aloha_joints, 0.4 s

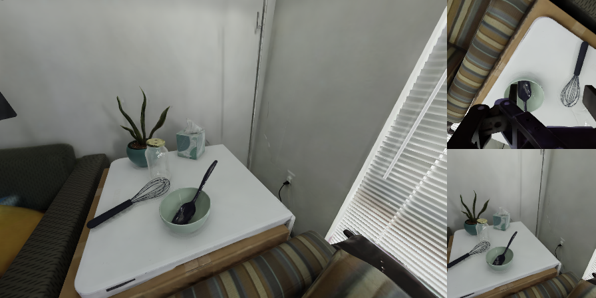R joints 1 -28 -2 -149 -2 129 2, 420 -2 387, 13 -1 -99, 4 100 -1, 72. Camera 403 -303 439, 77 46 -45, 53 -84 5
[0.025, -0.480, -0.026, -2.593, -0.026, 2.244, 0.033, 0.82]

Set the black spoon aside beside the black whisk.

[0.026, -0.313, -0.046, -2.604, -0.028, 2.503, -0.003, 0.76]
